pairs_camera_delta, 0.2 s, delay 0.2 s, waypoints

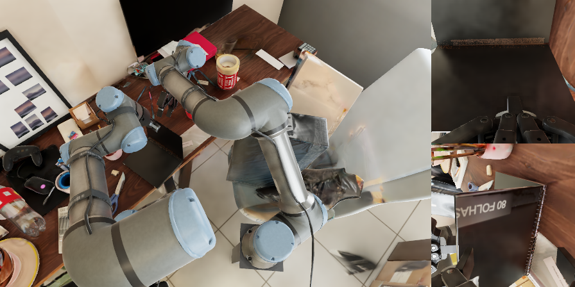R -223 -113 1065, -35 92 16, 22 -9 97, 87. L -248 -72 1007, 19 19 96, -81 -53 26, 0. Camera 1032, 2 -46 -89

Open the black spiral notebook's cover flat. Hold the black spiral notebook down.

R: position x=+1 y=-6 z=-7 rotation rx=+0.4 ry=-0.3 rz=+0.1 grip=-1 | L: position x=+5 y=-9 z=-2 rotation rx=+0.1 ry=-0.1 rz=+0.0 grip=+1
